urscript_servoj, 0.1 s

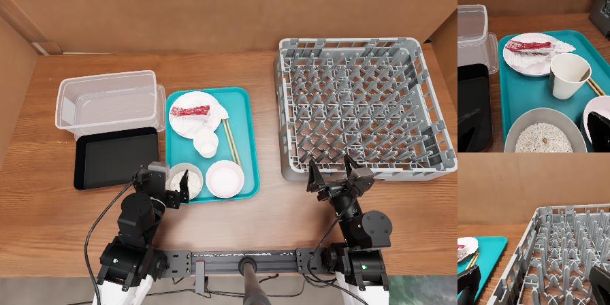R joints 1 1 0 -4 -9 6, 245 -224 188, 99 16 -5, 16 -98 -10, 90. L joints -14 21 13 -19 -3 -4, 237 196 154, 87 -18 -45, -18 -98 4, 90. Camera 69 36 792, 33 0 -95, -2 -100 -1
servoj([0.0142, 0.0192, 0.0013, -0.0618, -0.1588, 0.0992]) # right
rq_move(0) # right
servoj([-0.2480, 0.3631, 0.2348, -0.3369, -0.0573, -0.0709]) # left
rq_move(0) # left

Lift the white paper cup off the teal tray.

servoj([-0.3475, 0.6036, 0.3599, -0.3433, -0.0450, -0.0285]) # left
